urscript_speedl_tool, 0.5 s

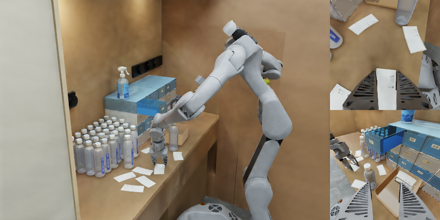R 148 729 2078, -71 65 -27, -35 0 94, 77. L -29 973 1743, 4 88 47, 100 0 -10, 54. Camera 991, 0 34 94, 100 0 0

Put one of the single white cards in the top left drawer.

speedl(in_tool([0.000, 0.000, 0.000, 0.00, 0.00, 0.00]), a=5) # right
rq_move(93) # right
speedl(in_tool([0.004, 0.000, -0.015, 0.00, 0.01, 0.00]), a=5) # left
rq_move(153) # left
